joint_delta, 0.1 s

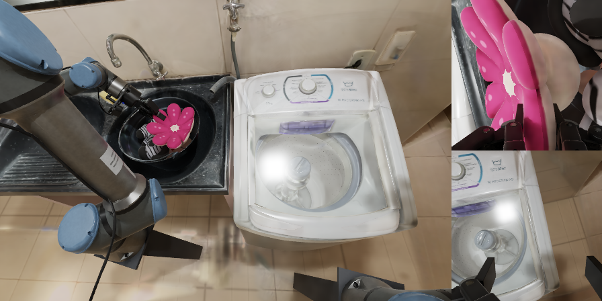R joints -73 -55 -112 -78 83 14, 374 -435 413, 45 0 -89, 1 -100 0, 87. L joints -51 -110 -112 -84 61 -123, 459 411 60, -10 -70 -71, 11 70 -70, 27. Camera 30 -65 716, 44 23 -87, 25 -96 -12

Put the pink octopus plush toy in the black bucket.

R500500500500500500501 L499496499504500499473
